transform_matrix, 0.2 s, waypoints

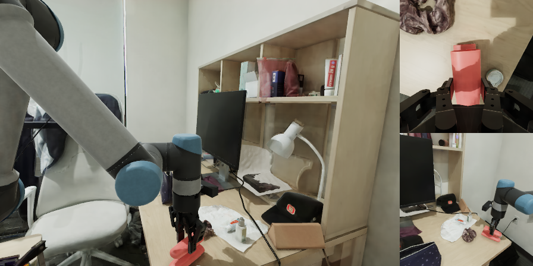R 491 -71 63, 1 -1 -100, 18 -98 1, 38. Camera 238 -494 445, 56 82 -15, 83 -56 3
matrix: 0.983 0.185 0.006 0.491 0.185 -0.983 -0.005 -0.071 0.004 0.006 -1.000 0.063; gripper: 0.038

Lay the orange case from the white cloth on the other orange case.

matrix: 0.982 0.191 0.001 0.492 0.191 -0.982 0.006 -0.069 0.002 -0.006 -1.000 0.051; gripper: 0.000
